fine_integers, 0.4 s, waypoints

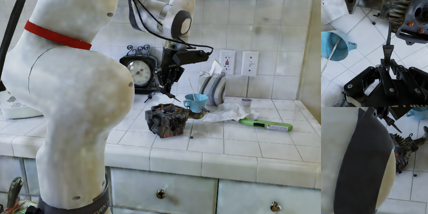R 636 33 121, 13 22 -97, -85 53 1, 21. Camera -369 -282 429, 89 30 -34, 32 -95 0
63580,3312,12104,-14154,25509,1868,2095

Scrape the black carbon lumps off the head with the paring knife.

59859,6939,13147,-16583,24157,2126,0
